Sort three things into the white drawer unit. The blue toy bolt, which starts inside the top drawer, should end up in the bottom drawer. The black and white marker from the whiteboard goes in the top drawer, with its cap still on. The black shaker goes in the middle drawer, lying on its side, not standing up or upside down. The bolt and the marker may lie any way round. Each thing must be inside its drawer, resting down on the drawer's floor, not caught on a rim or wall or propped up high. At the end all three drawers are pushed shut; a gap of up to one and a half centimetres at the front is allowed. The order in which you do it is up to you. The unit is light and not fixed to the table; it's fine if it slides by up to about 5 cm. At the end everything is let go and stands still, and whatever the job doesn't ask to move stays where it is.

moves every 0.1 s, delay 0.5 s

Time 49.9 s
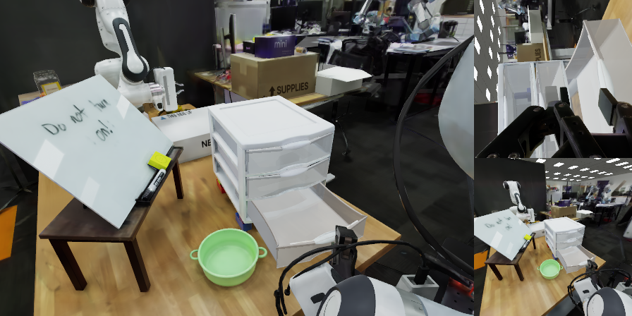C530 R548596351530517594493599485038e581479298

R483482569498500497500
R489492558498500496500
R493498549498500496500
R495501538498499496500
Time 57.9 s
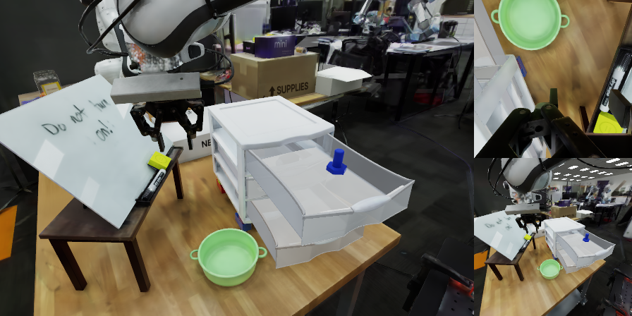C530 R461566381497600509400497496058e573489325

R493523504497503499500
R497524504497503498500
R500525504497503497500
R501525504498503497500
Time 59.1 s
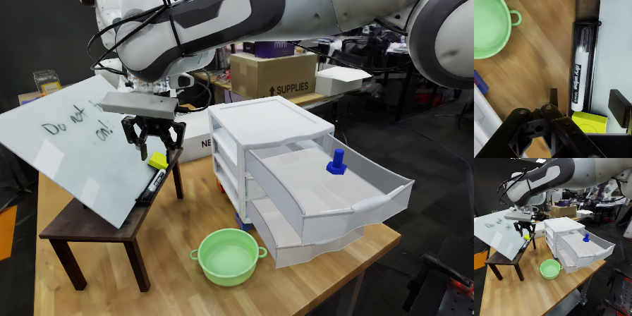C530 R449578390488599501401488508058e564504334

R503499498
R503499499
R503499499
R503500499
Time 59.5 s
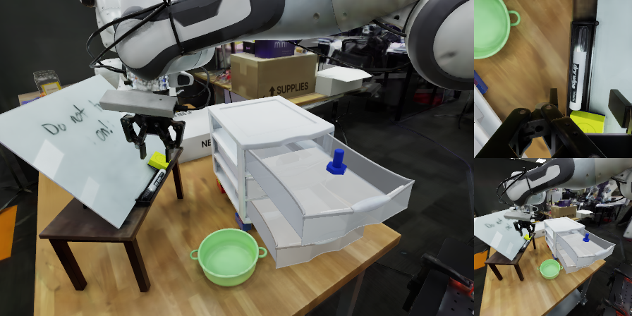C530 R449577390488599501401488508058e564504334

R503500499
R503501499
R502501499
hold
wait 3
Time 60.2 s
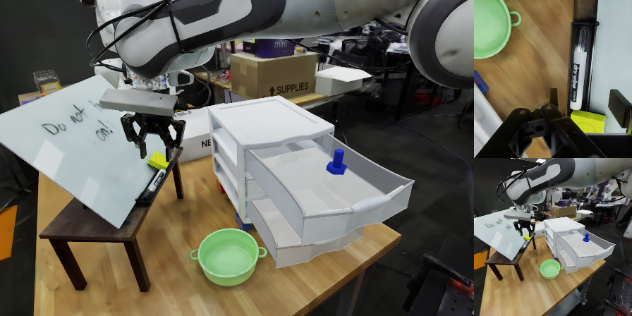C530 R449576390488599501401488508058e564504334

hold
R494509500501501499470
R489517498501502498470
R487527498501502498473
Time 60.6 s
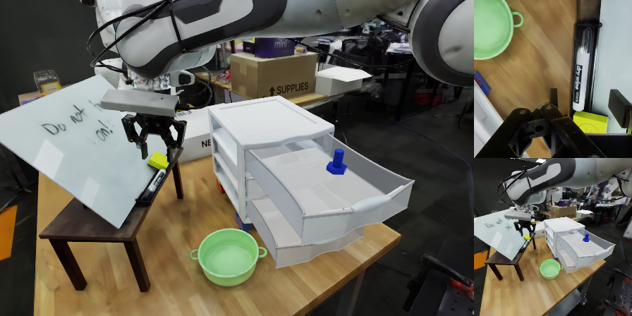C530 R450577389488599500401488508058e565503334

R485533500501503497482
R485534505501502498491
R485532508
R487522509
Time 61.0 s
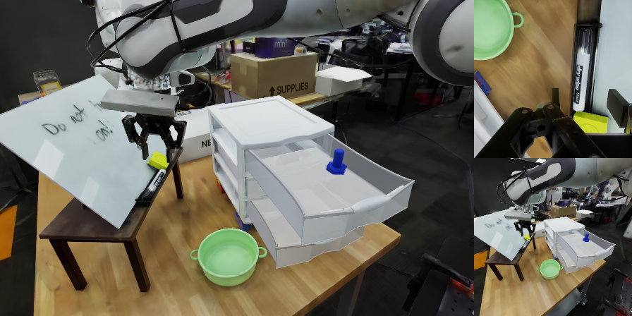C530 R450577389489599500401489508046e564504334

R488513509
R488505509
R489502509503501501500
R490502509
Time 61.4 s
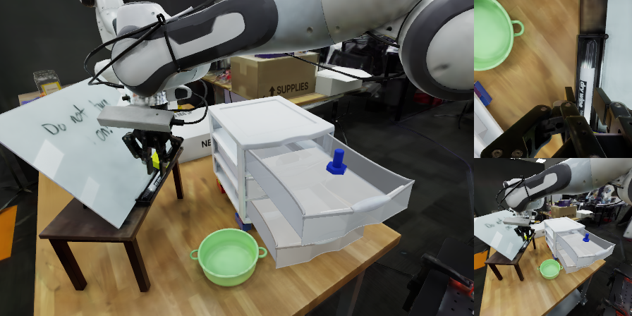C530 R449586386492600499401492510028e562507334

R490503508
R491503507
R492500506
R494495505
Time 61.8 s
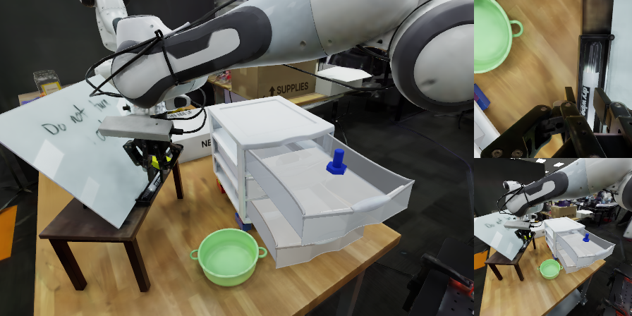C530 R448589386492600499401492510028e561510335

R496492503
R499492502
R502495500
R504498499
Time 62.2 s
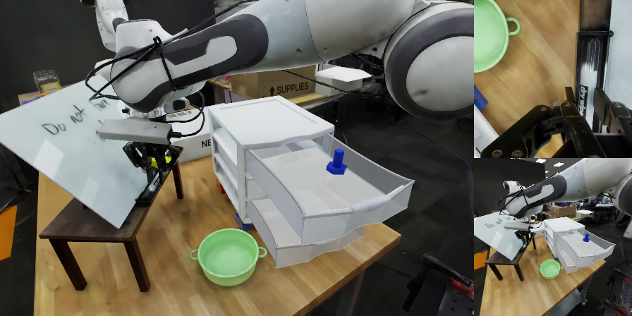C530 R447591388492600500401492511028e560512335

R504501499
R503501499
R503501499
R502500499
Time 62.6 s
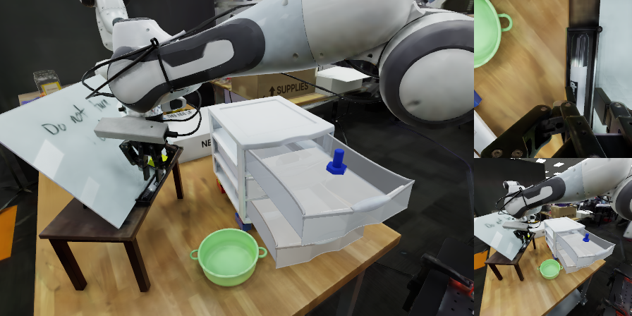C530 R445589389491600501401491511028e559514335

R502500499
hold
hold
hold
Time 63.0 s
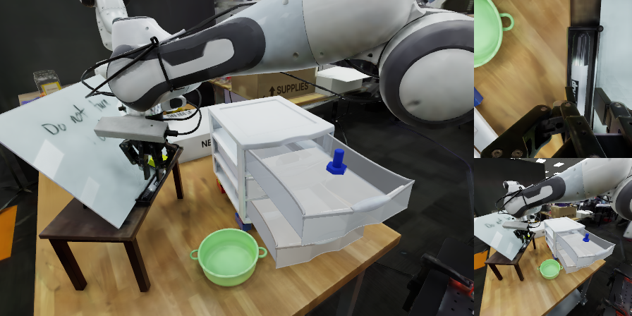C530 R445589389491600501401491510028e559514335

hold
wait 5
R500502500
R499507500
R498511500
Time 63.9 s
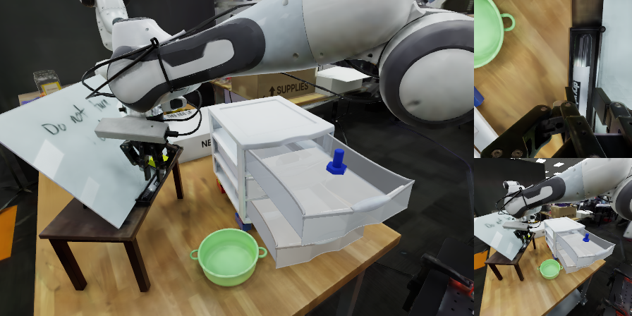C530 R446590389492600501401492511028e559514335

R497514501
R496511502
R494508502
R493505502
R493504502
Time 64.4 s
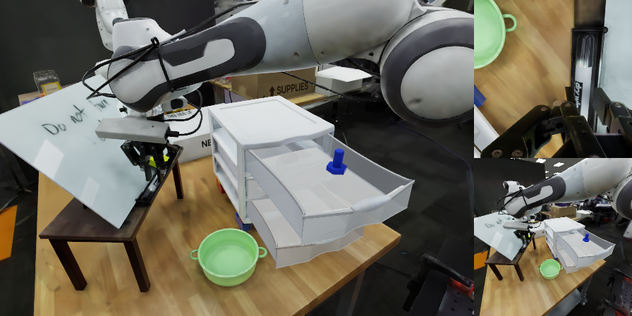C530 R447591388493600501401493511028e559514335

R493504502
R493504502
R494504502
R495504501
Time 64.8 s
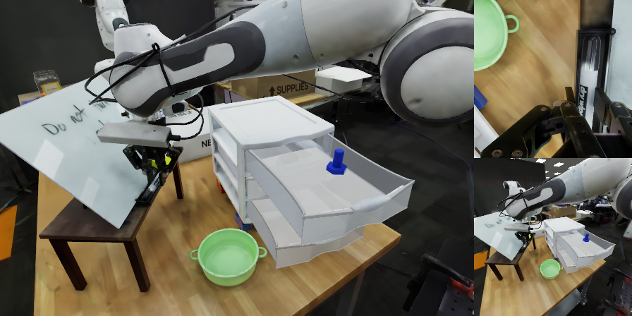C530 R447592388493600500401493511028e559514335

R496504501
R497502500
R498500500
R498500500
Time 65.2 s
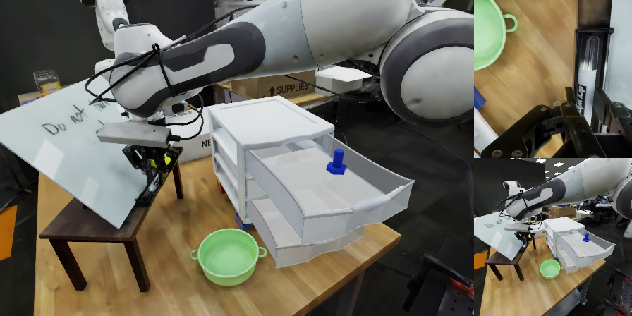C530 R446592388492600501401492511028e559514335

hold
hold
hold
hold
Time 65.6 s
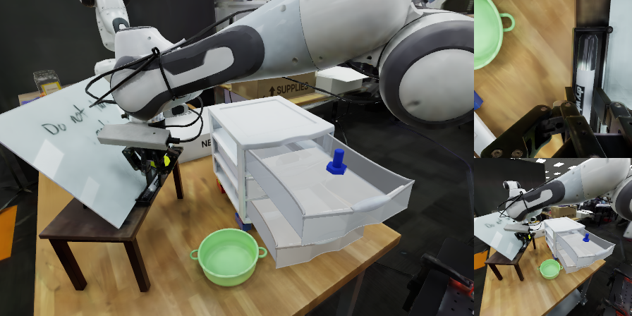C530 R446593389492600501401492511028e559514335

hold
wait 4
R501499499
R501498499
R501498499
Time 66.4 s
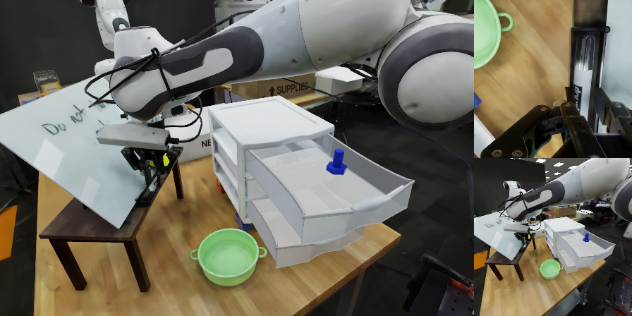C530 R445593389491600501401491511028e559515335

R501499499
R502499499
R502499499
R502499499499500499472
R502499499499500499472
R501499499499500500475
R500499500500500500483
R500499500500500500483
R500499500500500500483
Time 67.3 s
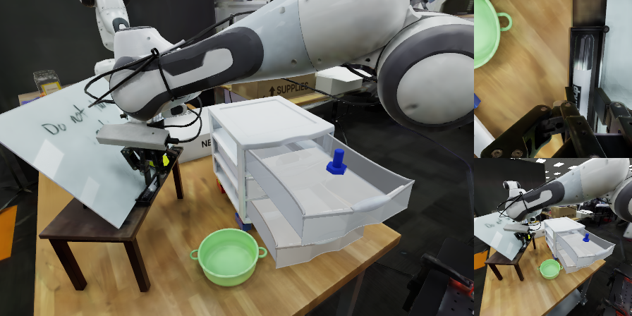C530 R445593389491600501401491511025e558515335

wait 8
R500494500
R499488500
R499489500
R499492500
R500496500
hold
hold
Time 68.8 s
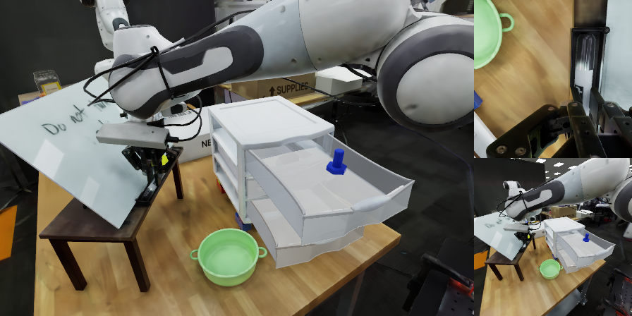C530 R445592389492600501401492510017e558515335

hold
R502489500
R503477500500500501490
R507463497500498502490
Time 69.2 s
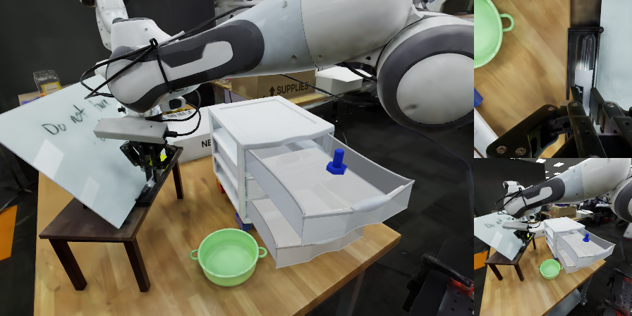C530 R445590389492600501401492510017e559515335

R513453493500497502490
R528448478500487501490
R542450464500477499490
R559455452501470498490
R571458446501466498490
R582468453502465498490
R593483461503465496490
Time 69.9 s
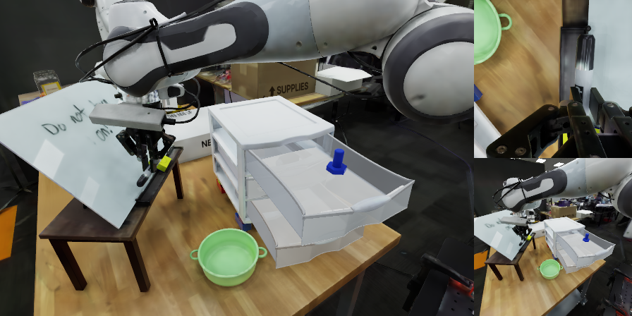C530 R445579388489599502401489508017e562509334

R598501472503464496490
R596511481503463496490
R593510490504462498490
R591505495504462500490
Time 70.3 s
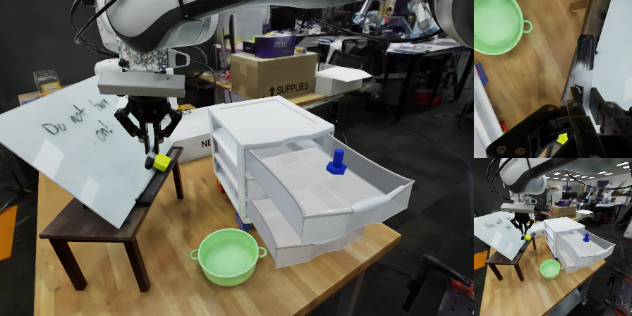C530 R455561377488599499403488478017e573491328

R591502497505461501490
R592500499505461502490
R588502498505461502490
R585504498505462503490
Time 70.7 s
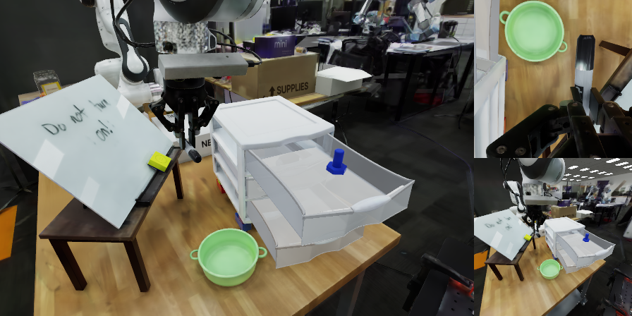C530 R479560371494600495417493445017e590476322

R579508498505462503490
R574510497505462503490
R570516494506462502490
R568521492507462502490
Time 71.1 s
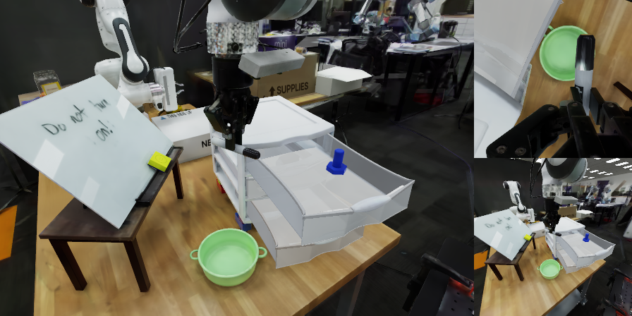C530 R503560372498600494443494418017e605469316

R561528488507461503490
R554532486506461503490
R546532485506463503490
R539531485506465503490
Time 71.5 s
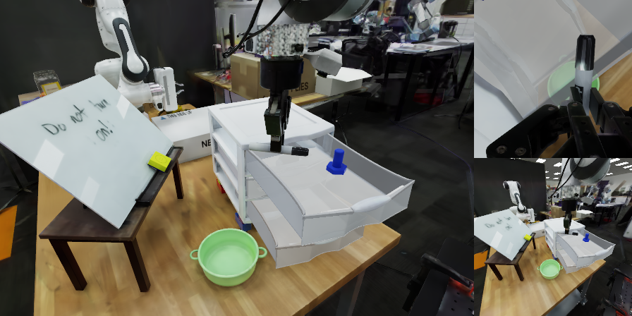C530 R524563371500600493476493403017e619465309

R527528489506473503490
R518525493506481504490
R510524497505489504490
R505523500505493504490
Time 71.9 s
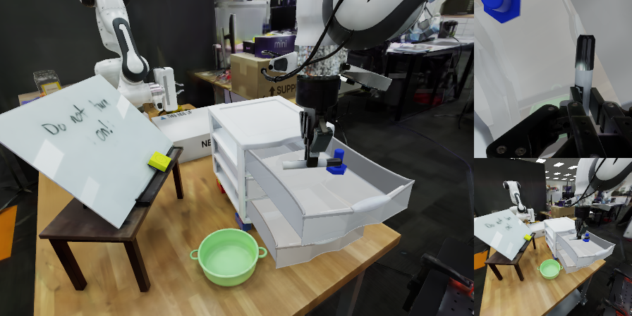C530 R540572368502600494513494401017e628464305

R503516502505495503490
R501509504504496503490
R500504505504496502531
R499502506504496503531
